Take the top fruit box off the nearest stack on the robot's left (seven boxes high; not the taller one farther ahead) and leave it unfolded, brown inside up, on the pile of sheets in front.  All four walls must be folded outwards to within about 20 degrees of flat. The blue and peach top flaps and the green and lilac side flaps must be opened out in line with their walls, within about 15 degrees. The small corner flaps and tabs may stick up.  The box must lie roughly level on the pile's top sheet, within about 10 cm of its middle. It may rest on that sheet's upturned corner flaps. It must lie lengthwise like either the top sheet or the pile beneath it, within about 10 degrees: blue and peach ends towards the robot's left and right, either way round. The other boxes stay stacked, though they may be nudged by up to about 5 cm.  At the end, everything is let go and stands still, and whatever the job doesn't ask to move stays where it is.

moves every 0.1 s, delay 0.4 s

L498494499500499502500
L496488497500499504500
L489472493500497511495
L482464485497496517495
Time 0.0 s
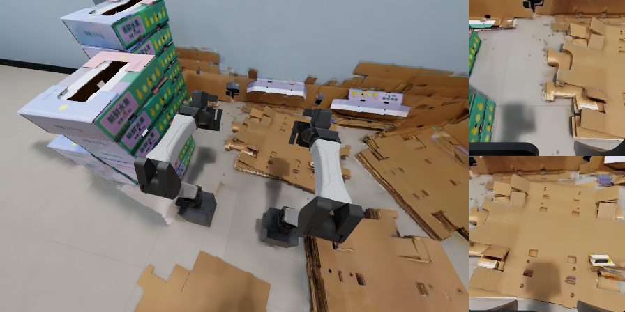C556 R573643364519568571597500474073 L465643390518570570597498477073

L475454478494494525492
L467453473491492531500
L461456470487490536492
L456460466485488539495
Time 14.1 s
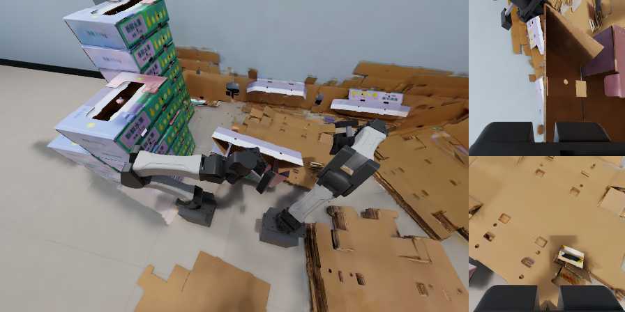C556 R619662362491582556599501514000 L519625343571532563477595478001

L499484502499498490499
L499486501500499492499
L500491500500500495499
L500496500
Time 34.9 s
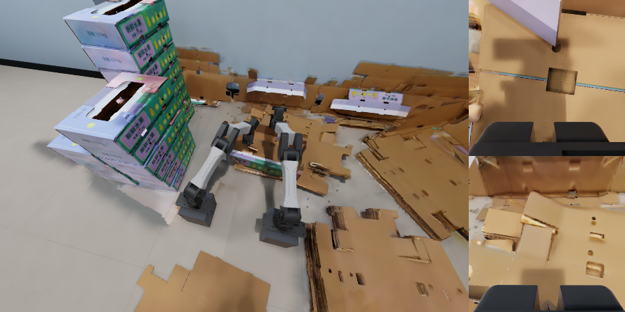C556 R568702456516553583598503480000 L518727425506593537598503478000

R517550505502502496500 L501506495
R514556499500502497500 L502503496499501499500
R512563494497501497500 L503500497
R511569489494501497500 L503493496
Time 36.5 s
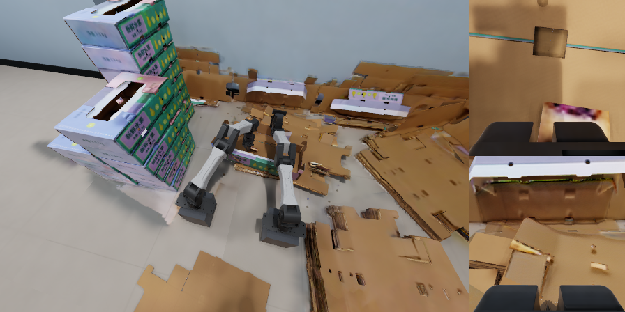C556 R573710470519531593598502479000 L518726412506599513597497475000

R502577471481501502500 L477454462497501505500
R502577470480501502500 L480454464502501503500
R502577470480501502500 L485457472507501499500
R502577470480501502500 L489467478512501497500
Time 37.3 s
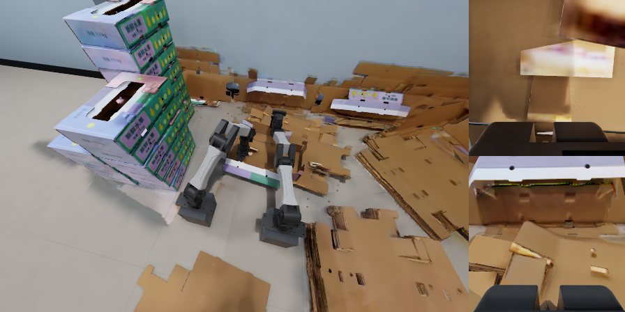C556 R574710471519528594598501480000 L504721382495599486597501474000

R502566473480501502500 L485491472508501501500
R501549476483501502500 L487489480507500501500
R500523484488501501500 L493484494509500499500
R499480490495500501500 L505475519514500496500
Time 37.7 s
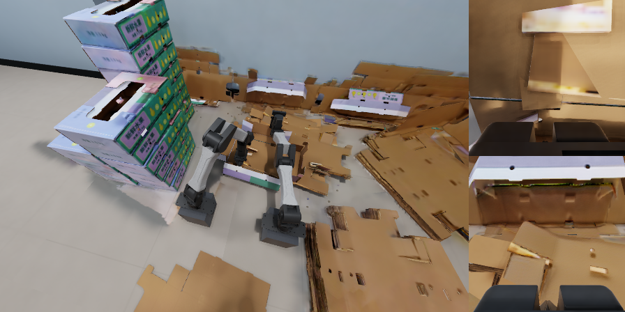C556 R574711471519527594598501480000 L502719372500600493597498474000

R500441495 L513468533517500493500
R499425483500500500500 L517458541519500492500
R499409478501500500500 L518450544520500491500
R501395473504500500514 L514435545522500491500
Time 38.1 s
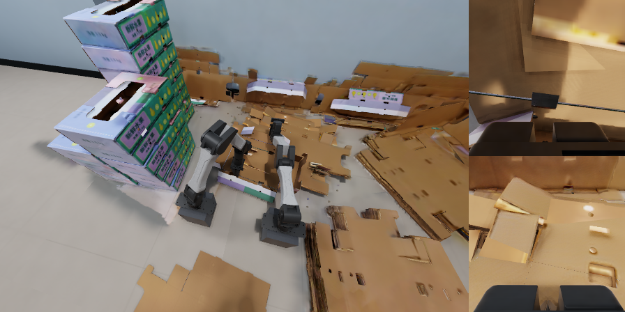C556 R574728463520543588598499479000 L495722359495599487596502474000

R503383472507500500506 L506424541523500493500
R506380464509501500508 L490417537523500496500
R510381458510501500500 L475417534523500499500
R511389450509500501513 L455430535524500500514
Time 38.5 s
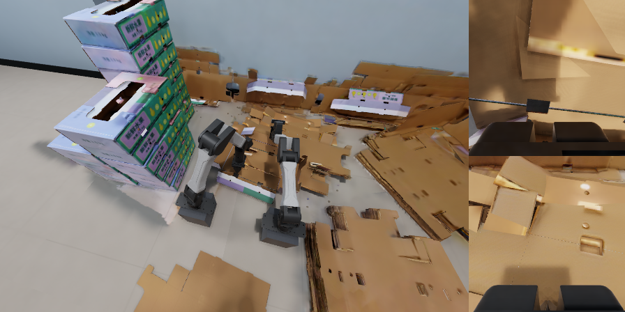C556 R573726449519558580598497479000 L499717363501600495596498474000

R510397446508500501506 L442443536525500500513
R510407442507499501511 L429460535526501499525
R510414439506499501507 L426472537527503498511
R516426437506499503516 L429475542530504495521
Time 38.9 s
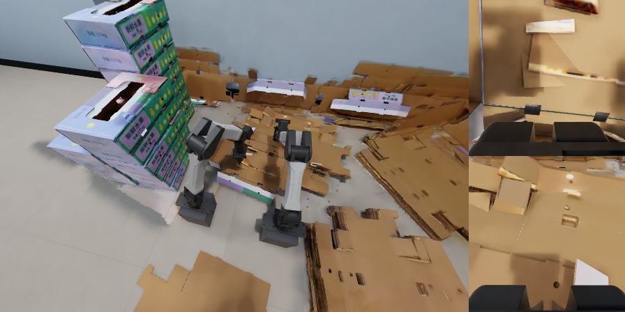C556 R573711430519565573598496478009 L502701370511599508596492474000

R522437435507500504511 L435473546532506493512
R529450433508502505518 L440469548534508492521
R531459432508502505510 L442467548535509492511
R531463433508501505518 L447468544533509493517
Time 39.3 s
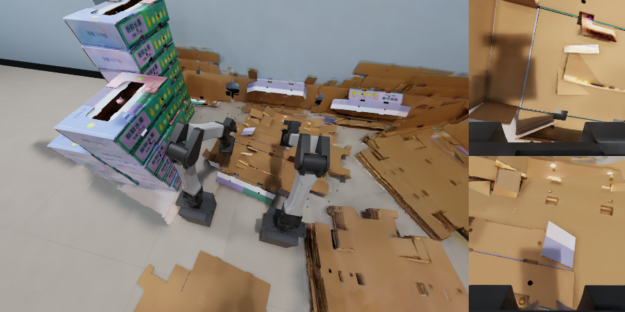C556 R576695404519571568597498476021 L484691377515596524597491477028

R531463435509500504510 L452469539531508495508
R528463443510499502516 L466471530527508498509
R525465449510498501508 L476473523523507500500
R517468468510495499508 L486476515517506503500
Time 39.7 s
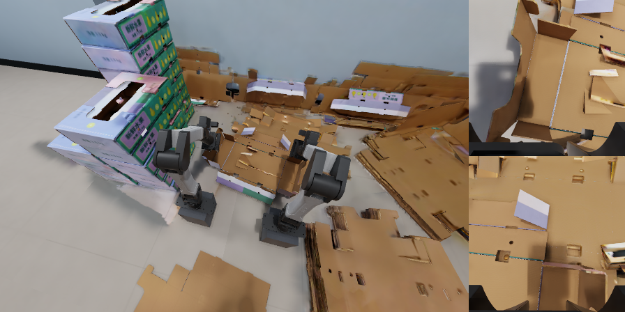C556 R587689372517577561594506467046 L461689388526586544596483477056

R512471482509494497500 L490479509513504505500
R506471498509493494500 L491482506511502506500
R505471507510493492500 L489483505510501506500
R506469512511494491500 L489483505509500506500
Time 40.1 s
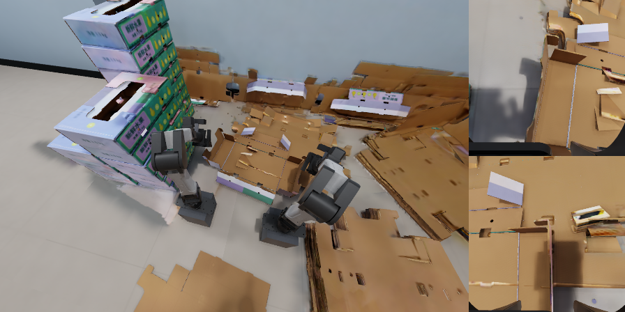C556 R596687347514580559590515458064 L451687396534575557593479471064

R509469514511496490500 L488484504508499506500
R511469514511497490500 L489484503508499506500
R512469514511498489500 L491486504507499505500
R512471513510498490500 L493491503504498504500
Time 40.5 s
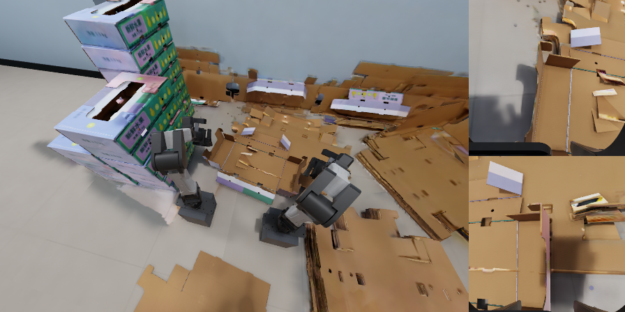C556 R596687341508581558590519461064 L452686397537572558592479467064

R512477512508499492500 L494498502501498503500
R510484510506500494500 L496502500
R510489508504500496500 L497502499
R508491507503500496500
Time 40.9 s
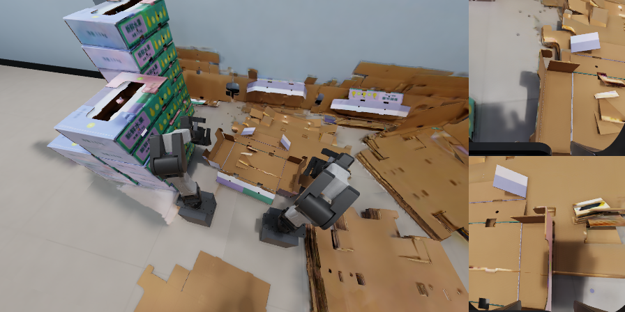C556 R596684342509579561591518463064 L451682398536569563592485464064

R506492505503500497500
R504496502
hold
hold
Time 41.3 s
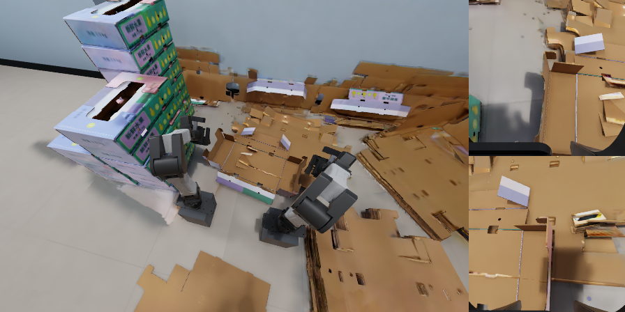C556 R597681344511576564592516465064 L449682398533570564593487465064

hold
hold
R497503497 L500503498
R494506495499501500500 L499505498499501499500
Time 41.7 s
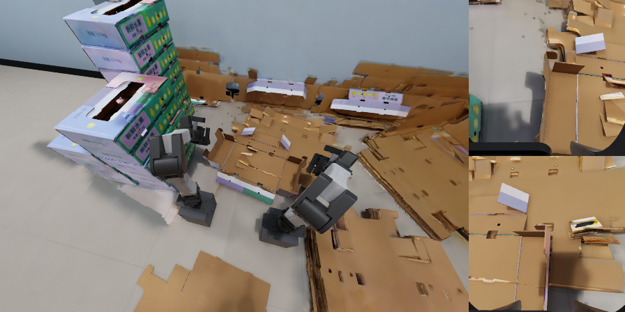C556 R599679345513574566593514465064 L449682398533570564593487466064

R487514488498502498500 L497512496499502498500
R480523481497503497500 L495518494499503497500
R471536471495505497500 L495526492498506496500
R468542467494506497500 L496530493498508495500
R470543468494507496505 L498531495499509495505
R474541470494508495505 L500530497501510494505
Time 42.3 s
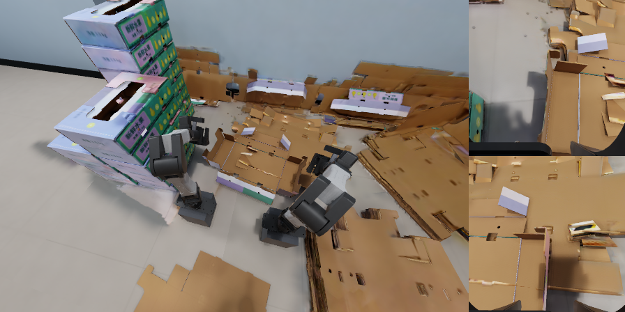C556 R598679344516572568593512466064 L447683398532570564594488467064

R484539481495508496500 L506528504502509495500
R491538490496508497500 L511527510503508495500
R502537503496507498500 L517526518503507496500
R507538511497506499500 L521525523504505497500
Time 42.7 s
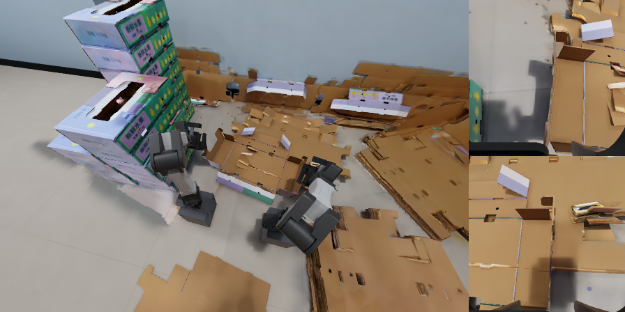C556 R588689335520573565593507463067 L443691394535572560592484465067

R510535514498505499500 L523522525504504497500
R510530513499505498500 L521518527504503497500
R510520511501504497500 L513511526504500498500
R508516507500504498500 L508506526504499498500
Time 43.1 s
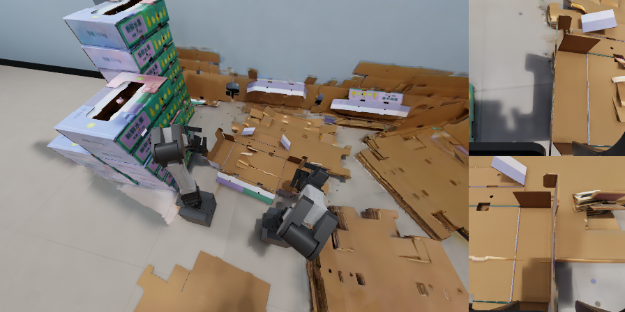C556 R584698334524574563592504461068 L443701395539572557591481462068

R506513503499503499460 L505501524505499499460
R503512500498503500460 L504500521504499499460
R501510498498503500460 L504500516503499499460
R501508497498503500466 L504500513502499499466
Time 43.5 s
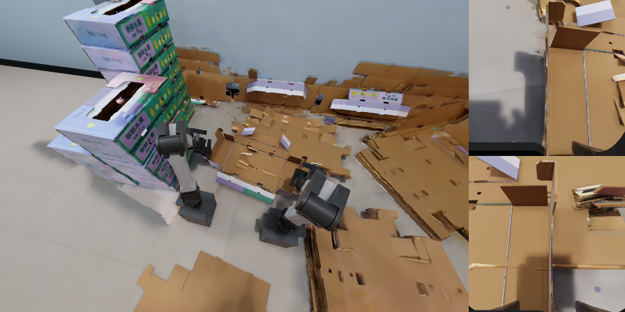C556 R588706339525574562591503460068 L449708398542572555589480458068

R500507495497503501487 L504500511502499499487
R498507494496503501500 L504499511
R498505494496503501500 L502497510
R499503493496502501500 L501493511
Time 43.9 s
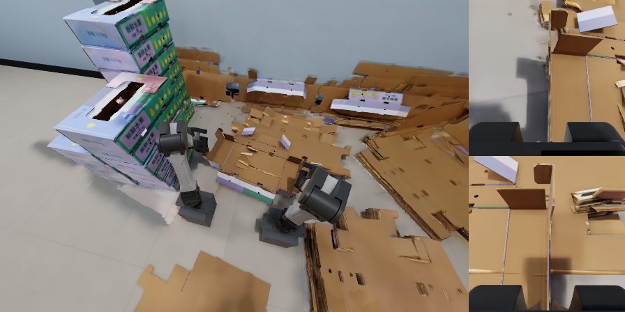C556 R589707340526573563591503459007 L449708401542570557589481458007

R500493492497502502499 L500483511502499499498
R500482492497502502499 L499472511
R500466492497502503499 L499456511501499498498
R502457492497502503499 L499441510501500497498
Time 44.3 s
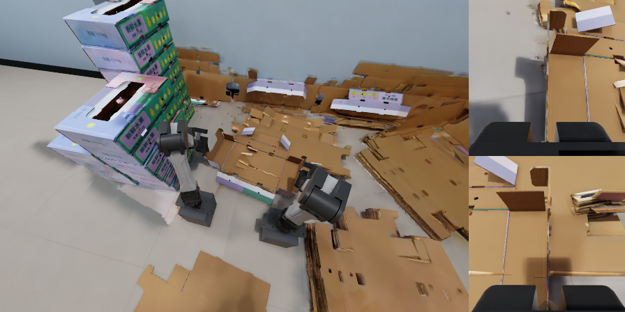C556 R589707341526573564591503459001 L450708401543570557589480458001

R502453490497502504499 L499432510502500496498
R501455486496502505499 L498430508502500496498
R499463482494502506499 L496438505501499496498
R498468482493502506499 L495445502499498497498
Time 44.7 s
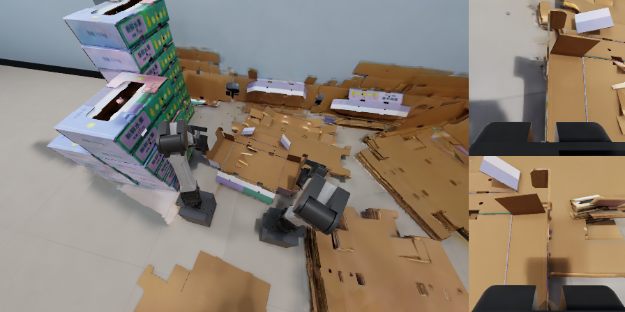C556 R589699341526572565591504459001 L450704402543571556588478459001

R498480482492501504499 L494458500499498497498
R498488484493501503499 L495467499
R499496485494501501499 L496476499
R499499488495501500499 L497480501
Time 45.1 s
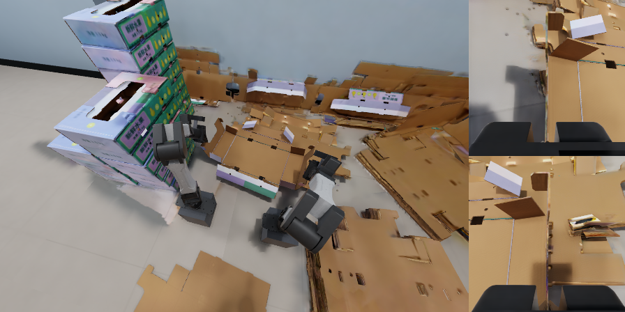C556 R591682343524570568591509459001 L451686405547569556587476457001

R501499491496501499499 L497481504503499499499
R502498493497501498499 L497480506504499500499
R503497495498501498499 L498482507505499500499
R504496495499501497499 L499487506504499500499
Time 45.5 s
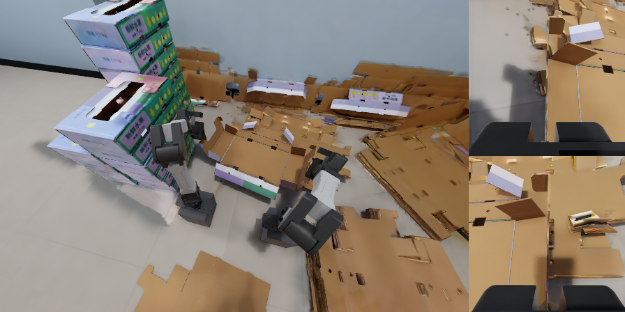C556 R590678340521573565590511458001 L450681404547570554587473459001

R504496496499501497499 L498494505
R504497497499501497499 L498499504
R504500497 L498501503
R504501497 L498502502
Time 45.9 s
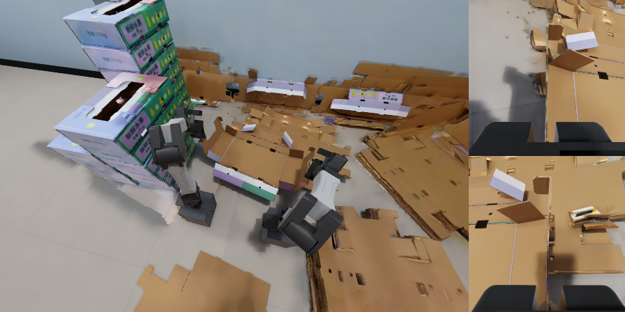C556 R589678339520574564590511458001 L450677404547569555587473459001

R504501497 L498502502
R504501498 L498502502
R503501498 L498502502
R503501499 L498502502
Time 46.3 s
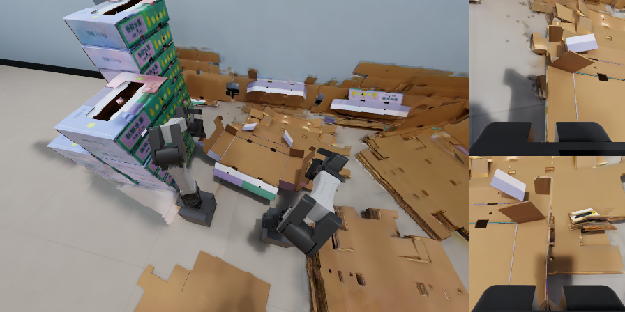C556 R590677339521574564590510459001 L450675404547568556587473459001

R502501499 L498502502
R502501499 L498502502
L498501502
L498502502
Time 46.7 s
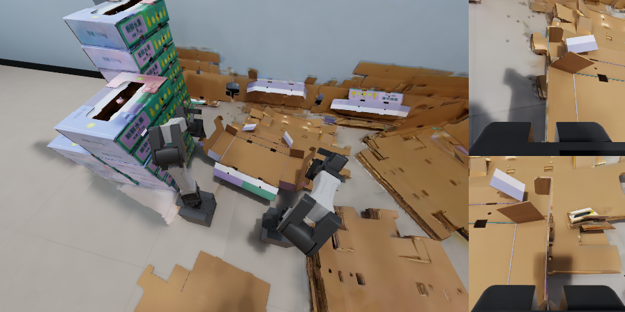C556 R590677339521574563590509458001 L450675404548568556587473459001

L498501502
L498501502
R504499503 L502500504
R508498505 L506499507
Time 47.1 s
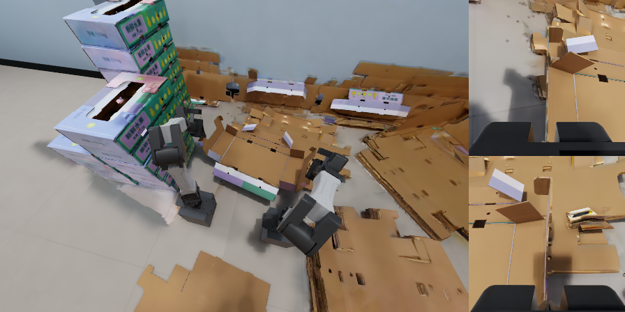C556 R590677339522574563590509458002 L450675404548568556587473459001

R519494513 L516495514
R529490520 L526491521
R538487528 L535488529
R543485532 L539488533
R544485535501497501497 L541490534
R544487535501497502497 L539492532499497502499
R543492534501497502497 L538497531498496503499
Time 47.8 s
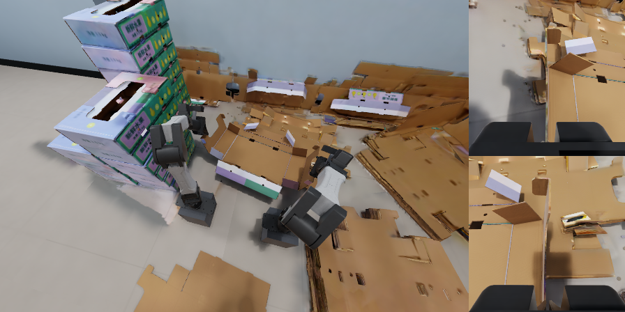C556 R597675342524575562589508456003 L455673408549567556586472457001

R542497533501497503497 L537501531498496503498
R542502533500497503497 L538506531497496504498
R543505533500497503497 L537511530496496504498
R543508533500497503497 L537514529495495505498
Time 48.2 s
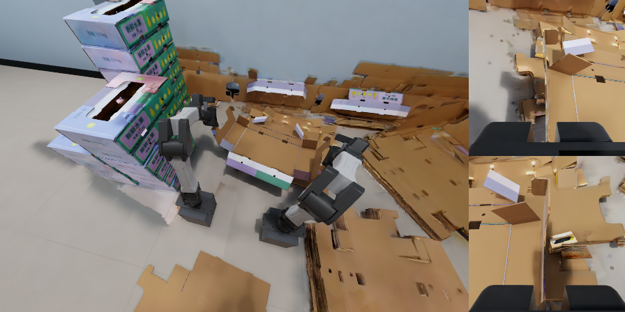C556 R613669352526574562589506455003 L471666420551565556585472455001

R543510532500497504497 L535516527495495505498
R543514531499497504497 L534520525494495506498
R543518530499497504497 L533524524493495506498
R542523528499497504497 L532530523493495506498
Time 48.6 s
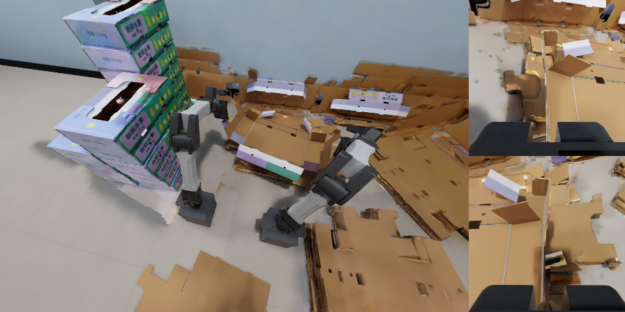C556 R629666364526573563589506456003 L487663432553563557584472454001

R541527527499497505497 L530535521492495507498
R536534523498498505497 L525542517491495507498
R532538520498498505496 L520546514491496508498
R522545513498498506496 L511553507491496508498
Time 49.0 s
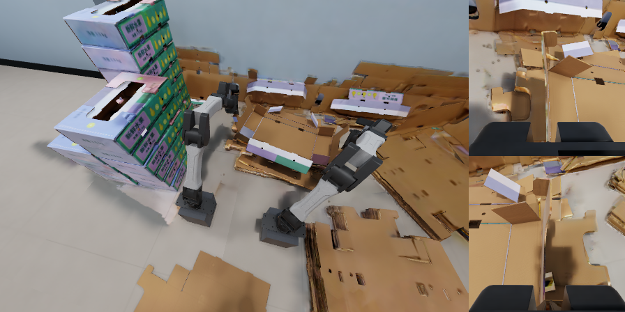C556 R645667375526573563590506456003 L502663444553561559584472453002

R516550508499498507496 L504557502491496507498
R509553502500498510496 L497561497490496505498
R507553502502498511496 L496561498491496503498
R506549502505498512496 L495560498492497500498
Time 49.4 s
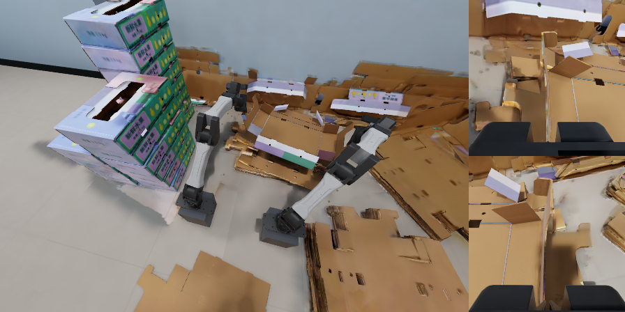C556 R658672385526572564590506457003 L516669453553560559584471454002

R505546502508499514496 L495562497492498498498
R503545504509499515496 L494562495491498496498
R502545505510499516496 L494561494490499494498
R499542506509499515514 L495556493490500494514
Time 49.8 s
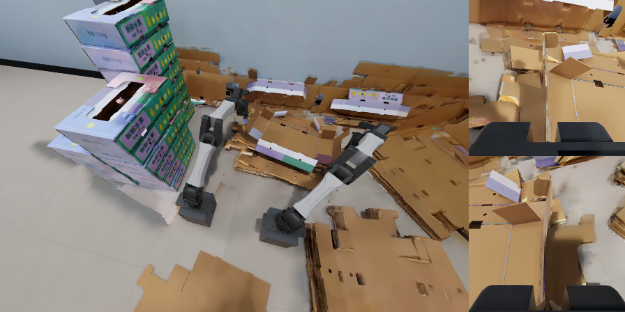C556 R662686385521576562590510457003 L518680454552564557585469457002

R496539507508499514505 L496551491491500495507
R494527508507499512521 L497541490492500497521
R488519512507498511511 L503536484490501498511
R481508517506498511519 L511527479489503500516
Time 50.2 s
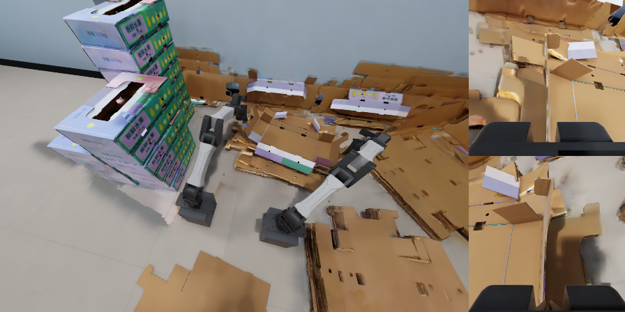C556 R664696383514574565588521457003 L517691456554562556584464459002

R478502519504498512500 L513522476488504502500
R476493519501501511500 L516512474488503505500
R472490516498505511500 L517505471488503509500
R460498509492510512492 L521506462488502514492
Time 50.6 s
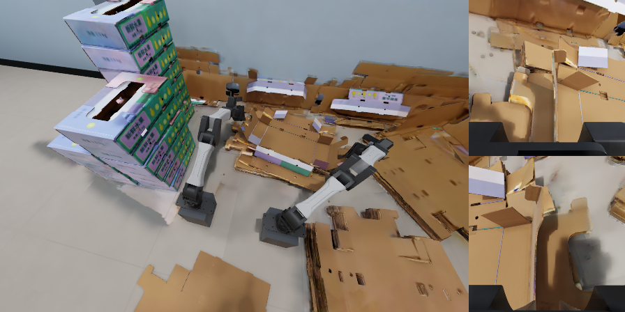C556 R670700381516574566586522454028 L512694461553559561585463462027

R450497507488514511492 L524509453487502518492
R443487508486518507483 L525516442486502524484
R446475511487522501494 L524509437488501527493
R453473511489523498489 L520500441492501527490
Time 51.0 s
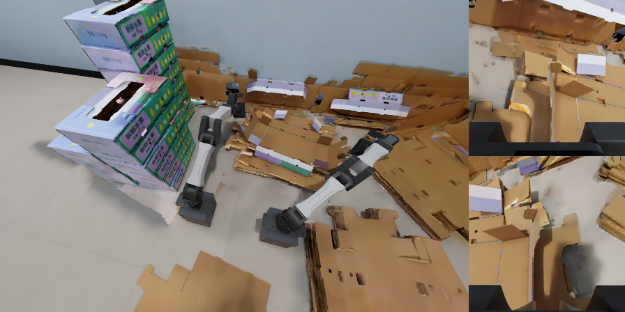C556 R674694382523572565584519449028 L513688463551557564586466462027

R459479509490523497500 L515491446494500526500
R468491506493519499492 L507488456495500521493
R472502501494515503500 L500489464495500516500
R474509500496509506500 L496493469494501512500
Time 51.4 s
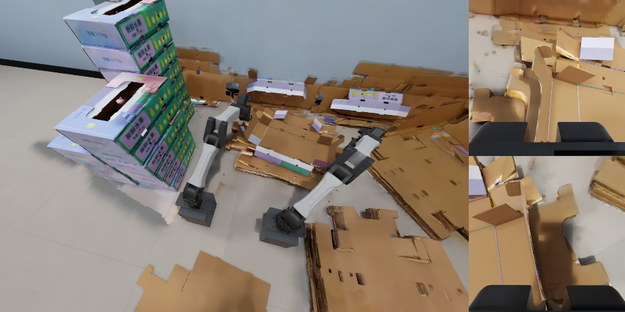C556 R661692380532584544573508432006 L521691454538569562591481465006

R474510501498505508500 L493496473493502509500
R474510502500502510500 L495498474492503507500
R474510504501500510500 L498498474492504505500
R473510505501499511500 L499497474492504505500
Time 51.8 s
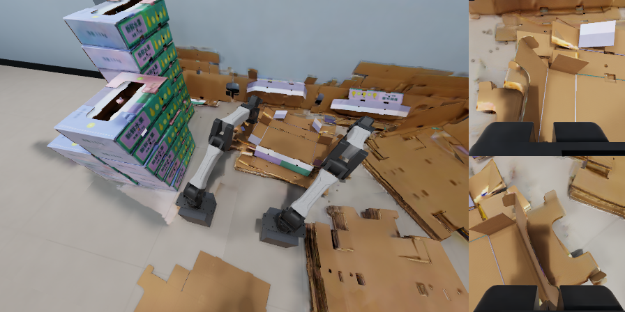C556 R656685383547583531561495421000 L527688446526572564594496466000

R473510506502498511500 L500497475492504504500
R476509505502498510500 L500498477493504504500
R480507506502498508500 L500501481494503503500
R485501508503497505500 L501506484494503503500
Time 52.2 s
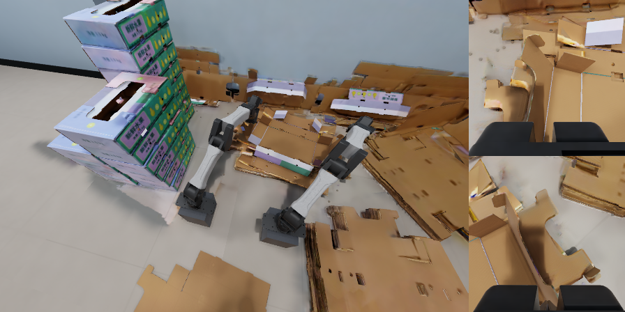C556 R657685381549583526557492418000 L525688446523573564595499467000

R492497508503498502500 L501512486494502502500
R497496505 L500515490495501502500
R502496502 L499512495496501501500
R503497500 L500508498
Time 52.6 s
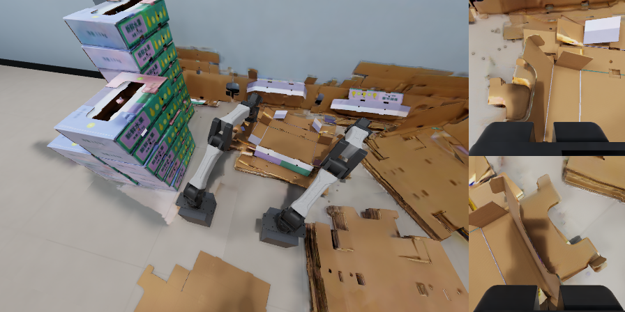C556 R653688380544586525556495417000 L524684444522574563594500467000

R504497500 L501504501
R503499500 L502503503
R503499499 L502503503
R503499500 L501503503
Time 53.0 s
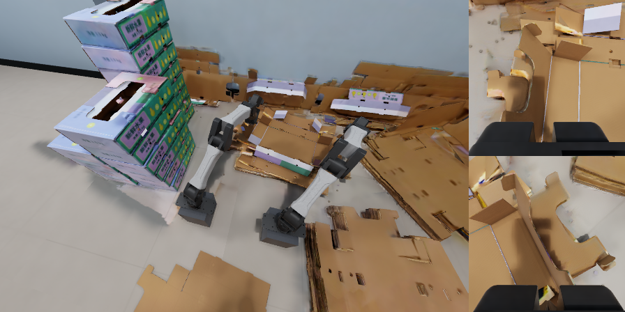C556 R650688382541587528558498418000 L524686440521578559594502465000

R503499500 L501503503
R503500500 L501503503
R503500500 L501503503
R502499500 L501504502
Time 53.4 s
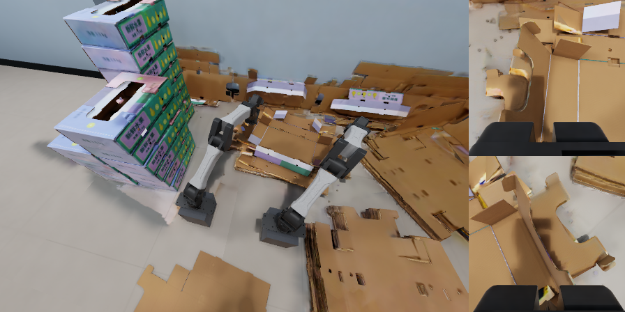C556 R650688382541587528558499418000 L524686440521578559594501465000

R502500501 L500507500
R502499501 L499509500
L499507500
L500505500
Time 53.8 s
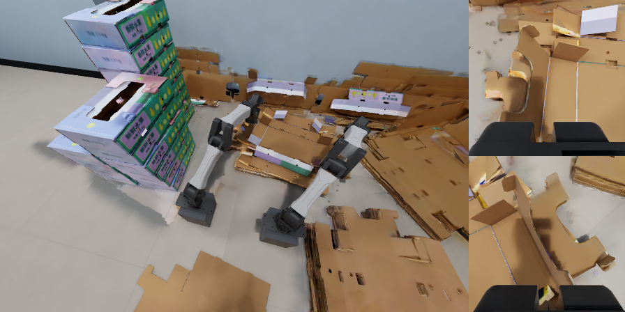C556 R650688382541587528558499418000 L525685440522577559593500464000

hold
hold
L500498500
L500498501
